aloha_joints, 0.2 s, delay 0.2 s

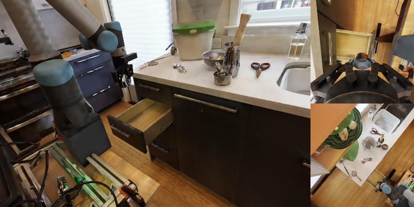R joints -193 -91 148 -146 -90 70, 322 64 25, -2 0 -100, -99 -12 2, 48. Camera -165 -643 369, 60 62 -51, 65 -74 -13
[-3.364, -1.589, 2.585, -2.546, -1.572, 1.230, 0.56]

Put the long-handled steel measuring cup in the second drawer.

[-3.383, -1.370, 2.548, -2.743, -1.563, 1.237, 0.10]
